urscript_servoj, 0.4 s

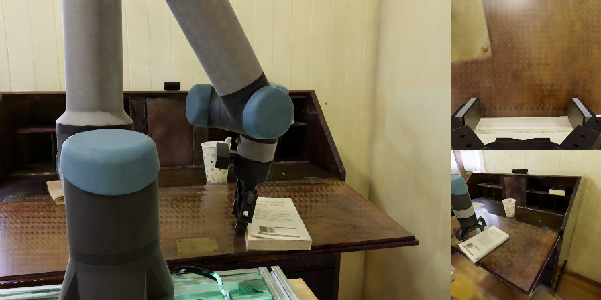R joints -253 -88 147 -141 -78 -157, 259 -222 -16, 16 18 -97, 98 -14 14, 85. Camera -480 -62 280, 97 -17 -18, -18 -98 0
servoj([-4.4232, -1.5429, 2.5596, -2.4646, -1.3621, -2.7375])
rq_move(1)

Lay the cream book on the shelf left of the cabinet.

servoj([-4.4788, -1.5170, 2.5374, -2.4561, -1.3802, -2.8122])
